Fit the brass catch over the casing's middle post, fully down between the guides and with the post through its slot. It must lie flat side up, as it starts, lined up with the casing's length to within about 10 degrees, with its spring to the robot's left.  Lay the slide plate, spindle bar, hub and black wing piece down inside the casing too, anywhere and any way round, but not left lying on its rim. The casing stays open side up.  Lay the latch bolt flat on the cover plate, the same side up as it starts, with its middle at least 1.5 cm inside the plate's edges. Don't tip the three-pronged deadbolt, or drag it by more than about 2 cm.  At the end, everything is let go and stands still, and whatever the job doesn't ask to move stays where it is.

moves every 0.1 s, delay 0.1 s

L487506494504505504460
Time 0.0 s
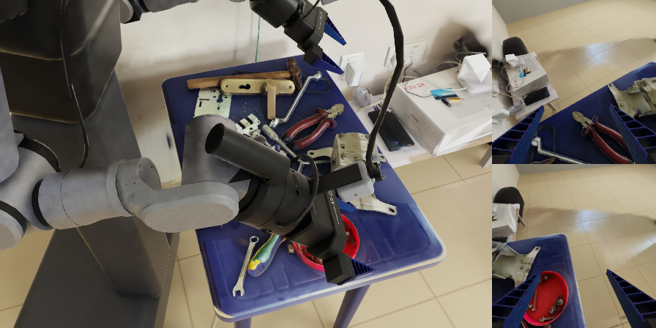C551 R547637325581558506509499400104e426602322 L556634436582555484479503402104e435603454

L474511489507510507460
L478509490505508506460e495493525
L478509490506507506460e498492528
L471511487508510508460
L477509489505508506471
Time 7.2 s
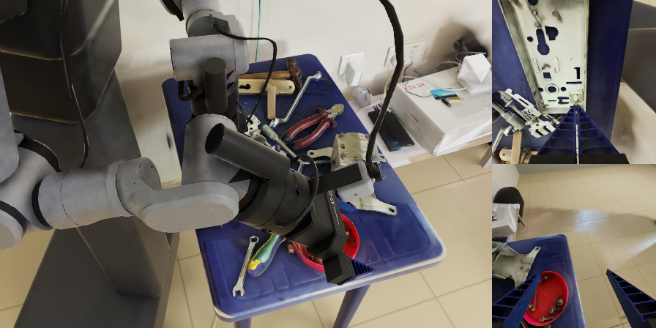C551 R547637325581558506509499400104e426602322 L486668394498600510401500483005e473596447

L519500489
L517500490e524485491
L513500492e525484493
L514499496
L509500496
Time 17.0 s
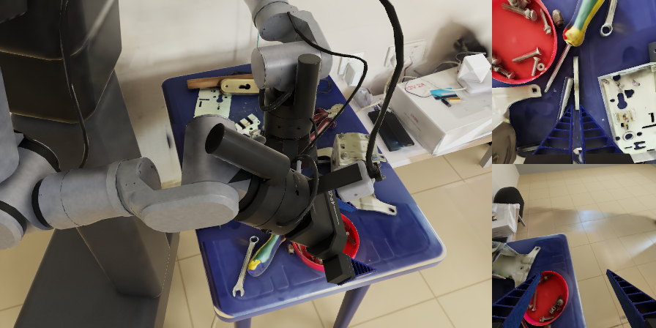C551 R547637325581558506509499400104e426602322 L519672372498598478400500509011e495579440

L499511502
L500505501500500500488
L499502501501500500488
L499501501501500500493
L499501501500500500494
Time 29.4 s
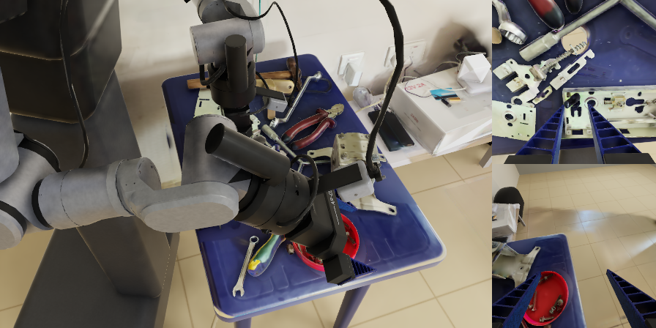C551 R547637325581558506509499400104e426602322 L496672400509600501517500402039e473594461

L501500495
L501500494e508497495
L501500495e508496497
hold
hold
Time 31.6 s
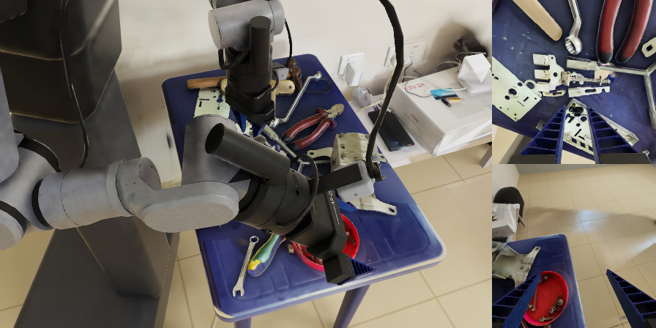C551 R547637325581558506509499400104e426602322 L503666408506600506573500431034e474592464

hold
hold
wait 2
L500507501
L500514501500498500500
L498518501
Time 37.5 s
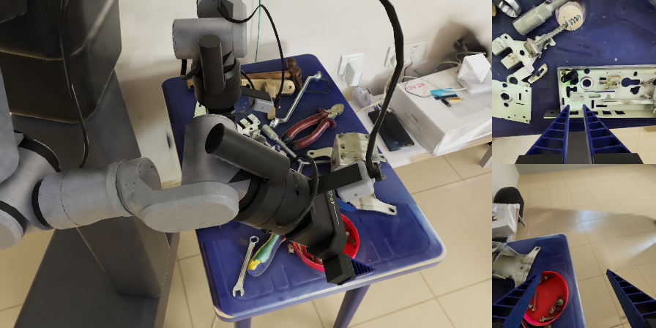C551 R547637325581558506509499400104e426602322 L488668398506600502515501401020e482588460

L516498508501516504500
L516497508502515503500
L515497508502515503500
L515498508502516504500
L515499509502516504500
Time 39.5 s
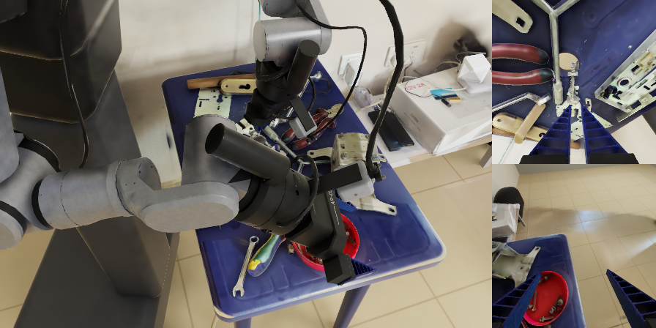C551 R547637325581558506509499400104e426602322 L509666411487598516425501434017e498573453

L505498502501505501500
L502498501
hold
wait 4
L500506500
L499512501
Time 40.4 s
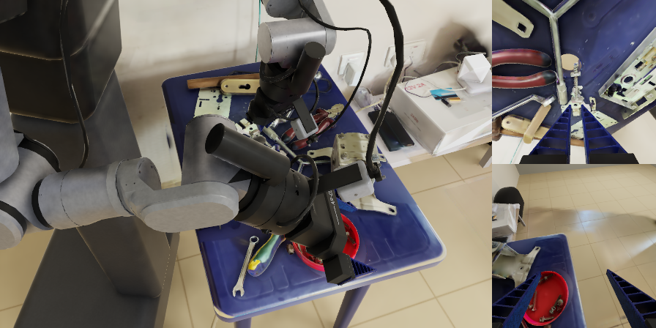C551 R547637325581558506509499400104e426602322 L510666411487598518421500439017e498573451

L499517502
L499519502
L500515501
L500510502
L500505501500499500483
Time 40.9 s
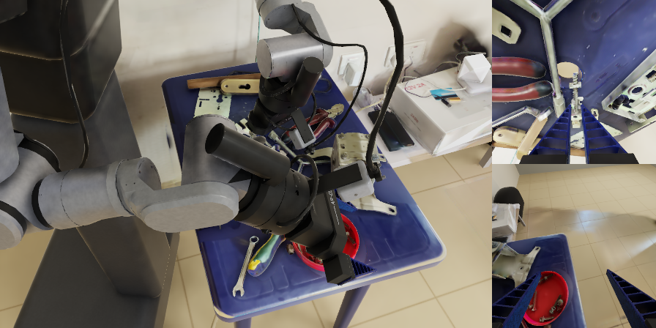C551 R547637325581558506509499400104e426602322 L510673411487598518421500439017e497576449

L500502501500499500483
L500501501500500500495
L500501500500500500495
L500501500500500500495
L500486501
L500472501
L502479498
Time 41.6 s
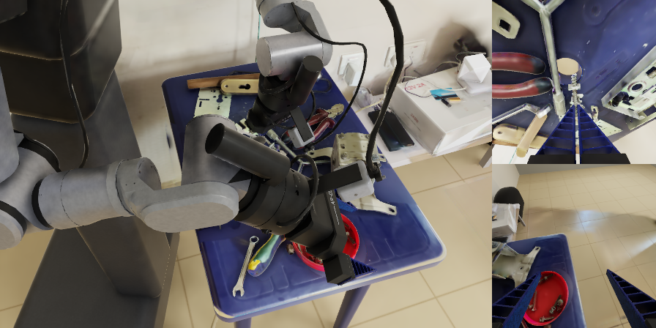C551 R547637325581558506509499400104e426602322 L510670412486597518421500439006e497575450

L501494497
hold
hold
L490500510499507500495
L479500520499514500495
L472501524499516500495
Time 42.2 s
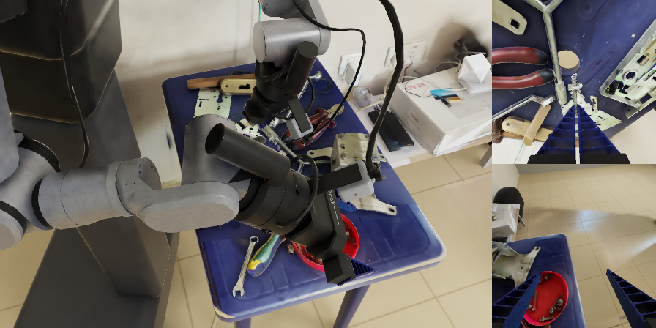C551 R547637325581558506509499400104e426602322 L508667415488598518417500444006e497573455

L472501522498517500495
L473501522498517500495
L472501522499517500495
L472501522499517500494
L472501523498516501495
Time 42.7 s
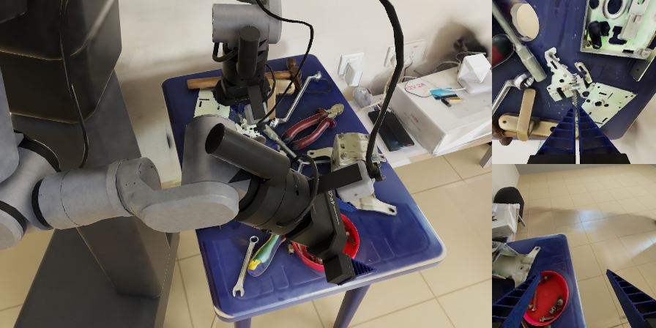C551 R547637325581558506509499400104e426602322 L495667427495598518404500472006e493571469

L472500523498516501495
L472500523499517500495e484499524
L473501520499516500495e484499521
L476501518499512501495
L482500514499510501495
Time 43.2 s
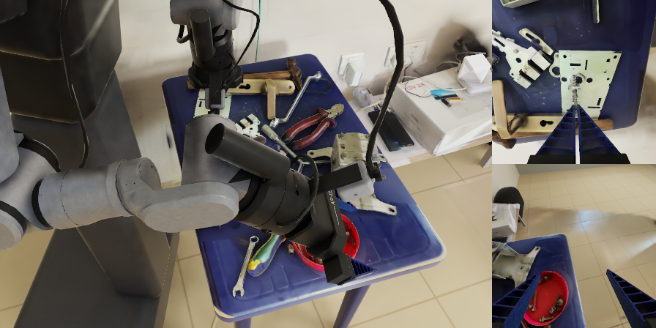C551 R547637325581558506509499400104e426602322 L482668438501599517400500501006e487570480

L490500508500505500494
L492504505
L494508505
L494507505
L497506503
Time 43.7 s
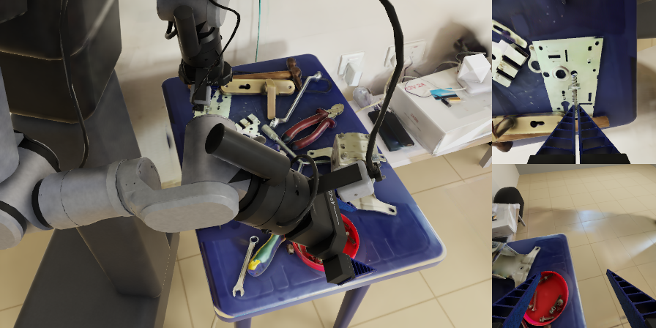C551 R547637325581558506509499400104e426602322 L477669442502599516400500508006e484569483

L499507502
L499508501
L500507500
L499506500
L500507501
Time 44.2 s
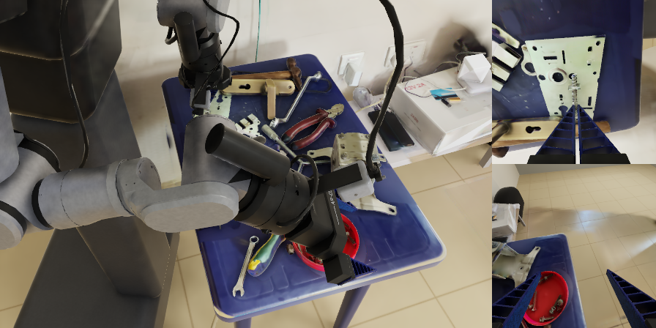C551 R547637325581558506509499400104e426602322 L477673442502599516400500508006e483571483

L499505501
L500502501500500500514
L499501500500500500511
L499500500500500500507
hold
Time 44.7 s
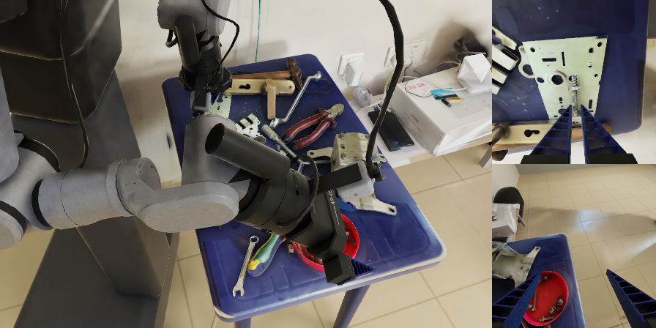C551 R547637325581558506509499400104e426602322 L477674442502599516400500508016e483571483

hold
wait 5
R493508504499499507460 L500489500
R486517508498499515460 L500478500
R486516511498498516460e520499484 L516480494498493500500
R486516512499498516460e522497478 L529487490497485499500
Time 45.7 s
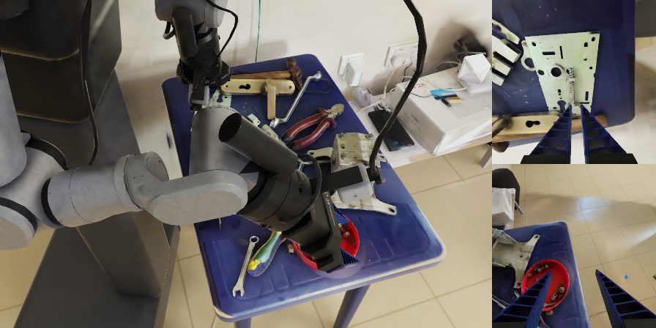C551 R543642326572569506509498400064e430602322 L477669443500599516400499506016e484569484

R484519510497497517466 L538489489497482498500
R485518512498498517482 L535489490497482499500
R485518510498498516495e527495488 L537488490497482498500
R485518511498498516500e528493485 L536488490497482498500
R484519508497498517500 L536489490497482498500e504498497
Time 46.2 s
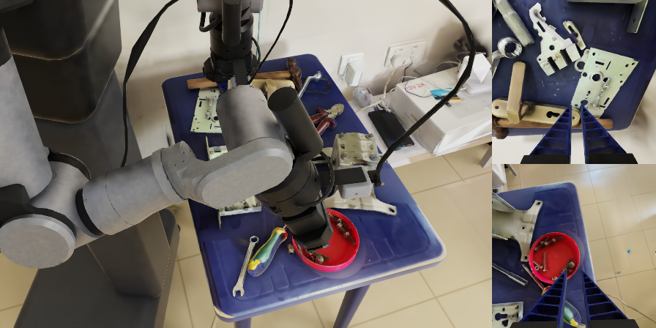C551 R534652332547588505513499401023e442601315 L492663438496599511403499474016e487564484

R486517510498498516500 L534490490497484498500e503500497
R492510507499499510500 L521493493498490499500
R492510506499499509500e518493492 L508497497500496500500
R489512507498499511500e520491490 L502499498
R490511504497498510500 L502499498
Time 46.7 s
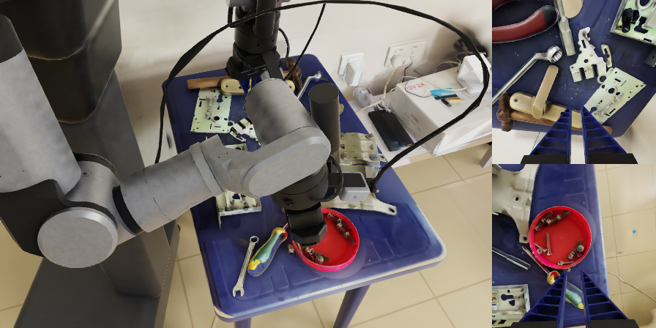C551 R527660336525597503515500401023e453598314 L503660435496600508410500456016e489563483

R495506503499499506500 L502499499
R496506503500499505500 L502499498
R495506504500499505500e512493493
R494506504499500505500e512492491
R496505500498499504500
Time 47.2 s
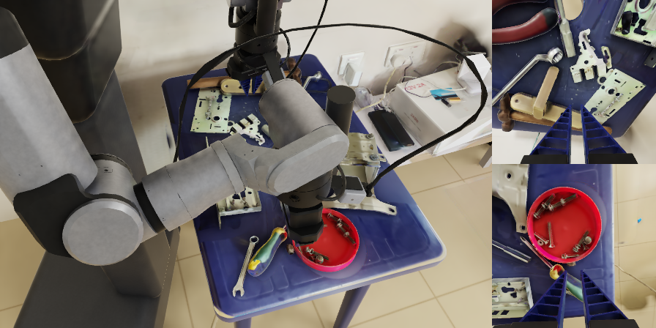C551 R524664338513599502517500401023e459595313 L503660435496600508410500456016e489563483

R496505502499499505500
R496505502500499505500
R496504504500499504500e510494497
R497503502e507495495
hold
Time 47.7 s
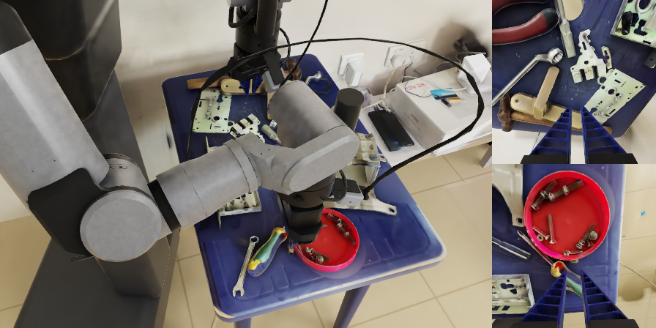C551 R522666339506600501518500402023e464593312 L503660435496600508410500456016e489563482

hold
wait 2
R500506500500503500500
R500512501500506500500
R498514501500504501500
R498514500
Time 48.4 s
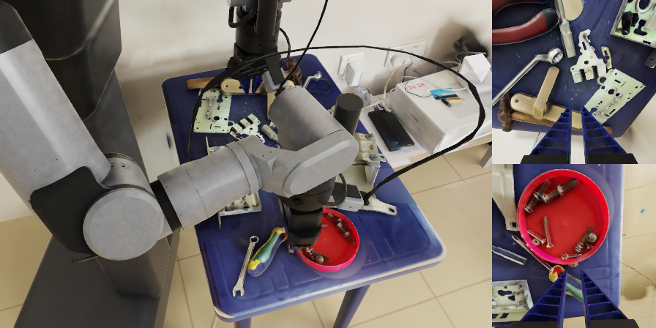C551 R522669339506600501513500401023e464593312 L503660435496600508410500456016e489563482

R499512500e503497496
R499510501e503497495
R500508499
R499507500
R499504501500500500477
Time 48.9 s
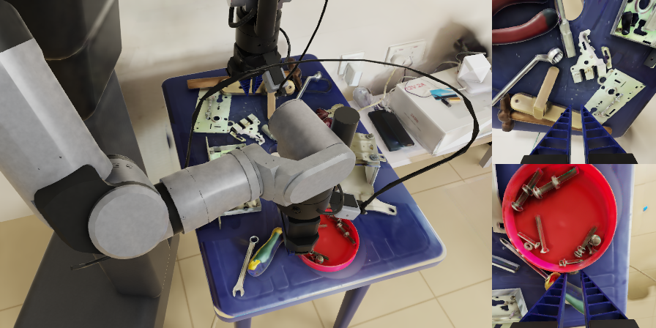C551 R522675339505600501513500401023e465593312 L503660435496600508410500456016e489563482

R499501501500500500477
R499500501500500500483
R499500501500500500483
R499501501500500500483
R499493501
R500485501
R502477500
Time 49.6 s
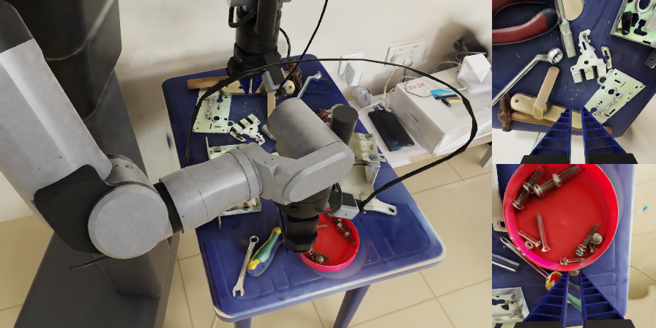C551 R521673339505600500513500401018e465593312 L503660435496600508410500456016e489563482

R502471499
R503481500e505494490
R503494500e504495493
hold
hold
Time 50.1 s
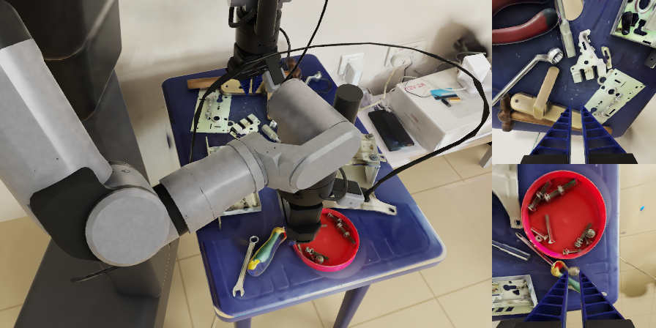C551 R521665339505600500513500401018e466591309 L503660435496600508410500456016e489563482

hold
R492500512
R482501523500499500490
R477503528
R478503526500498500490
R477502528e496502502
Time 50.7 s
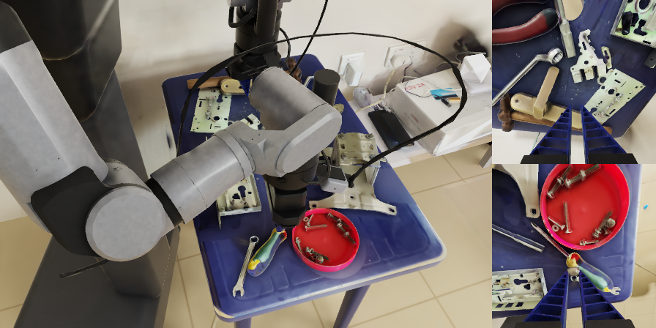C551 R515666347506600500513499401018e463593311 L503660435496600508410500456016e489563482

R477502527501498501490e500500501
R479502524500497500490
R478502527500498500490
R477503527
R478503525500498500490e503500505
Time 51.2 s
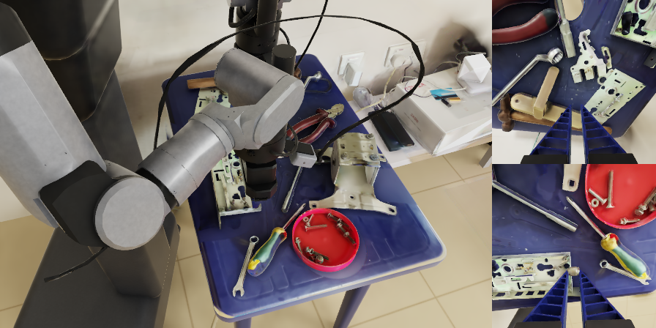C551 R504666361506600501516500401018e461595315 L503660435496600508410500456016e489563482

R479502524e507498503
R484501520500497500490
R487501516
R490505511
R491509508e508496500
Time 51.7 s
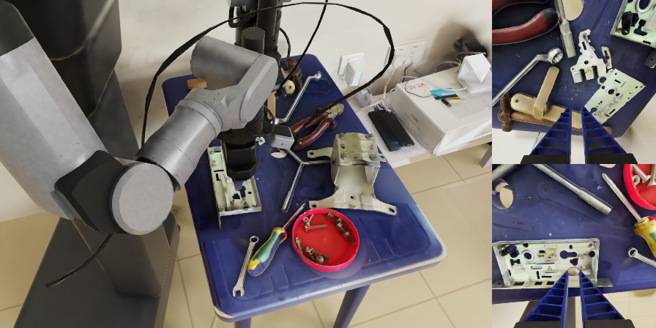C551 R496667372506600501518500402018e462596318 L503660435496600508410500456016e489563482

R494508505e512494497
R499507499
R499508499
R499508498
R498507499e507496498
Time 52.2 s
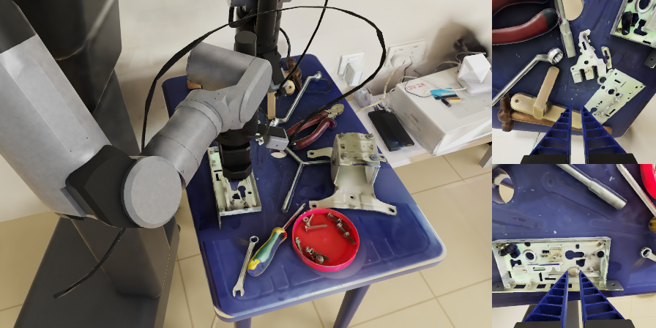C551 R494671374506600501518500402018e464595318 L503660435496600508410500456016e489563482

R498507500e509495497
R501507498
R500505498
R499502498499500500514
R499501499499500500506
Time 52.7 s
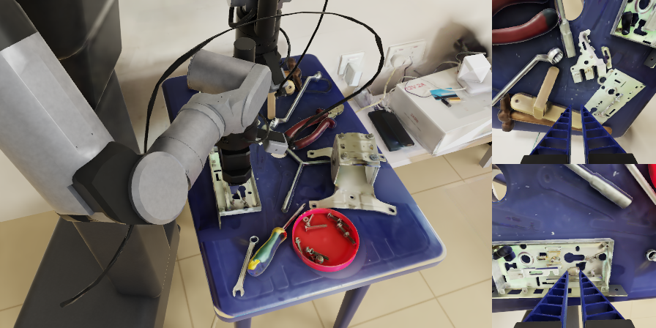C551 R494674373506600501518500402019e466594317 L503660435496600508410500456016e489563482

hold
hold
hold
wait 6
R500489500
R500478500
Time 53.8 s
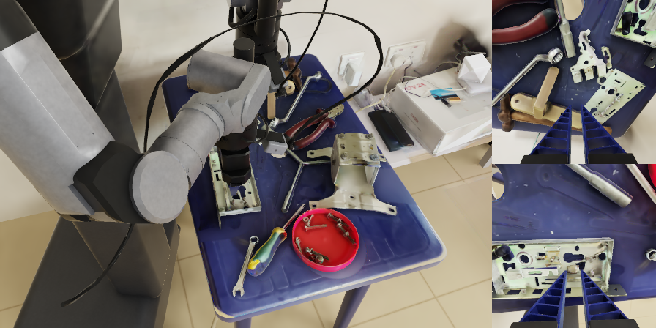C551 R494673373505600500518499402024e466593317 L503660435496600508410500456016e489563482

R507463491
R511453480
R510470487e513486482
R504491498e509491492
hold
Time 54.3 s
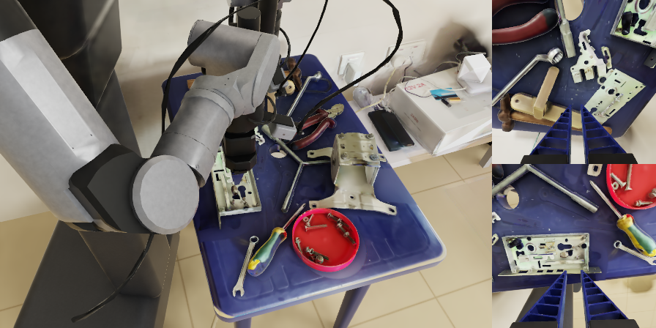C551 R496658368505600500518499402024e470589311 L503660435496600508410500456016e489563482

hold
hold
hold
hold
hold
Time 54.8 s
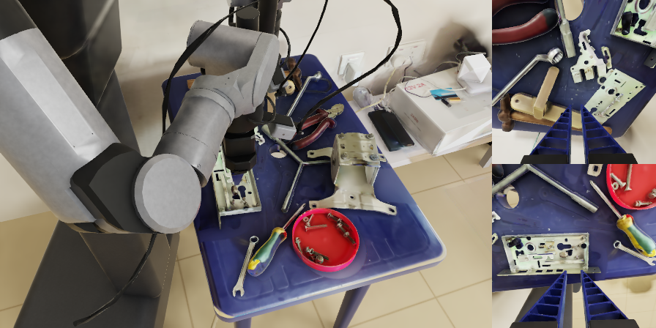C551 R496658368506600500518499402024e471589311 L503660435496600508410500456016e489563482

hold
hold
hold
hold
hold
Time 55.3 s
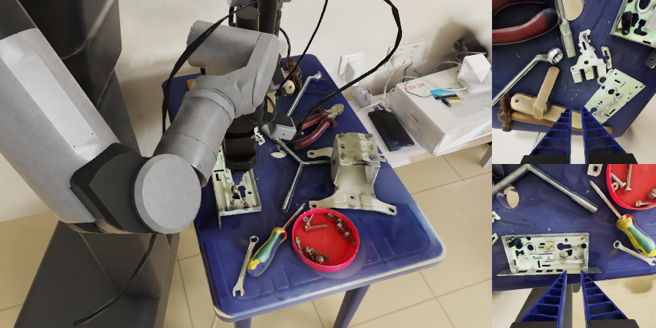C551 R496658368506600500518499402024e471589311 L503660435496600508410500456016e489563482

hold
hold
hold
